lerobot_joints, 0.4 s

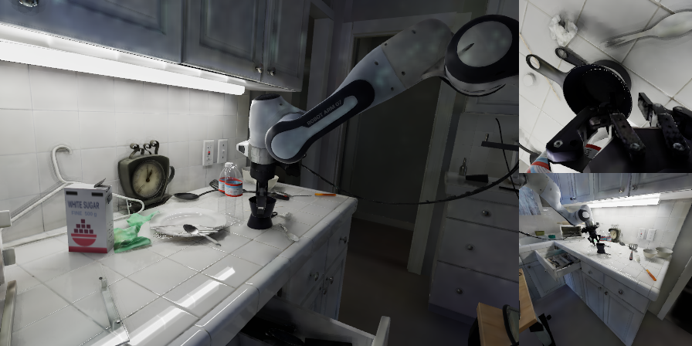R joints -9 34 9 -91 -26 132 -18, 730 -75 78, 15 -25 -96, -53 80 -29, 33. Camera 265 663 371, 53 -82 -21, -83 -55 6
{"j1.pos": -9.5, "j2.pos": 34.4, "j3.pos": 8.7, "j4.pos": -90.9, "j5.pos": -26.1, "j6.pos": 132.1, "j7.pos": -18.0, "grip.pos": 39}

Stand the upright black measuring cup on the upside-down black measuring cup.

{"j1.pos": -9.4, "j2.pos": 28.3, "j3.pos": 10.2, "j4.pos": -92.0, "j5.pos": -24.1, "j6.pos": 127.5, "j7.pos": -19.0, "grip.pos": 50}
